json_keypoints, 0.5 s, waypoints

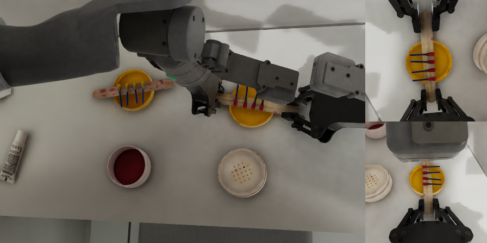R 332 -193 20, 16 83 -54, 98 -19 0, 15. L 354 -81 17, -1 -7 -100, -98 19 0, 16. Camera 154 -199 715, 22 23 -95, 4 -97 -23
{"right": {"points": [312.1, -292.3, 84.5, 314.4, -189.6, 20.0, 349.0, -196.3, 20.1]}, "left": {"points": [355.0, -72.1, 136.3, 336.0, -77.3, 16.6, 371.0, -84.1, 16.7]}}

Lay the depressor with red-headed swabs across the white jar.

{"right": {"points": [311.3, -290.2, 98.7, 315.8, -188.0, 34.1, 345.8, -193.8, 34.2]}, "left": {"points": [354.1, -70.0, 150.5, 337.3, -75.7, 30.8, 368.1, -81.7, 30.8]}}
